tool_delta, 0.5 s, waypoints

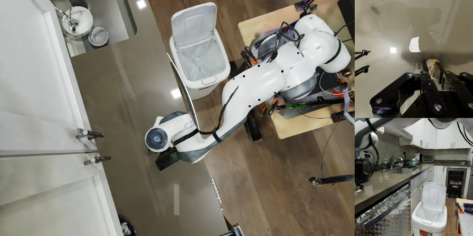R -68 1136 33, -1 100 1, -86 -1 -50, 19. Camera 1149, 0 99 12, 100 0 0

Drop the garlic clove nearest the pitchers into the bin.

R491482445501501500482
